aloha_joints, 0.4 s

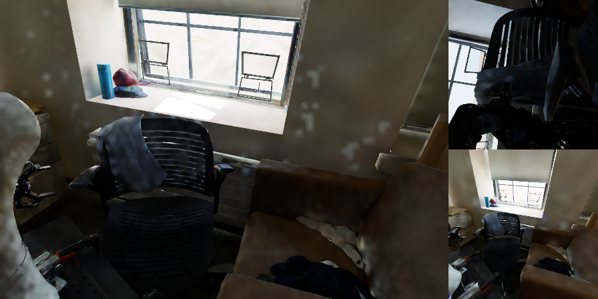R joints 105 58 -12 -109 -62 99 60, 221 435 284, 96 -26 -10, -15 -18 -97, 88. Camera 17 -418 807, 71 53 -47, 62 -78 7
[1.841, 1.010, -0.204, -1.910, -1.080, 1.726, 1.048, 1.00]

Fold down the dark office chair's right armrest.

[1.848, 1.005, -0.210, -1.918, -1.075, 1.725, 1.044, 1.00]
